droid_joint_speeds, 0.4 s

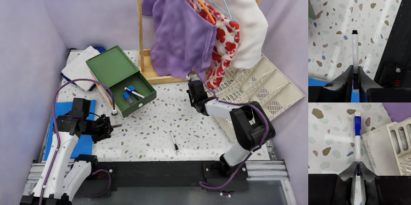R joints 24 95 44 4 23 2, 368 -211 43, 72 -11 -68, 10 -96 26, 8. L joints -6 47 46 -71 36 61, 132 214 153, 18 -60 -78, -95 -30 1, 10. Camera -157 31 973, 48 -1 -88, -1 -100 1

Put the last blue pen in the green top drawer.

[0.01, -0.01, 0.01, -0.02, 0.01, 0.00, 1.00, 0.00, 0.00, 0.00, 0.00, 0.00, 0.00, 1.00]
